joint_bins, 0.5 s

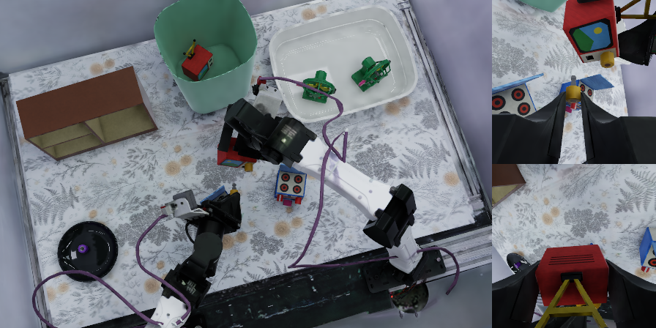R joints 40 118 119 -64 7 65, 371 17 205, 44 19 -88, -37 -85 -37, 77. L joints -47 61 30 12 -19 -54, 266 66 186, 86 -42 -30, -10 -70 70, 17. Camera 57 88 1387, 22 -6 -97, -27 -96 0

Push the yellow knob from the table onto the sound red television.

128 128 127 128 128 128 101 134 149 116 175 138 90 0
